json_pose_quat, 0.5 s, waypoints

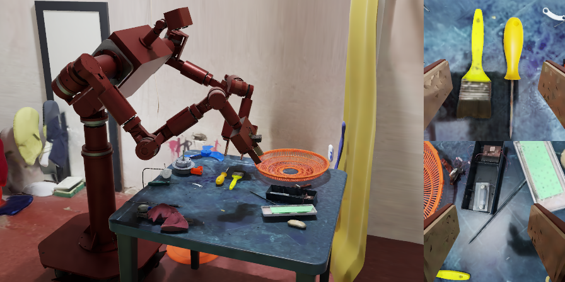R 584 -132 191, 52 19 -83, 11 -98 -16, 50. L 431 60 105, -9 -45 -89, -99 -8 14, 62. Camera 960 -1679 830, -32 88 -34, 94 34 0
{"right": {"position": [0.584, -0.132, 0.191], "rotation": [0.093, -0.957, -0.030, -0.274], "gripper": 0.050}, "left": {"position": [0.431, 0.060, 0.105], "rotation": [0.205, 0.725, -0.646, 0.119], "gripper": 0.062}}

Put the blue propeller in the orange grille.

{"right": {"rotation": [0.093, -0.956, -0.030, -0.275]}, "left": {"position": [0.360, 0.126, 0.091], "rotation": [0.189, 0.507, -0.837, 0.083]}}
